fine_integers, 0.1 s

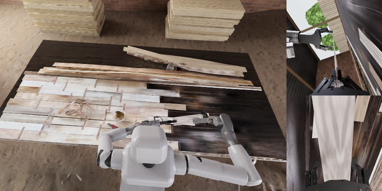R 390 -445 138, 43 9 -90, 88 18 44, 72. L 356 -228 121, 21 -98 0, 30 6 -95, 3. Camera -95 41 1256, 51 1 -86, 7 -100 2
39028,-44549,13770,17777,21826,5009,7175,35567,-22770,12053,1020,19928,-19312,296

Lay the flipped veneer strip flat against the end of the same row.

39131,-44541,13422,17798,21845,4980,7238,35562,-22777,12066,1021,19931,-19309,0
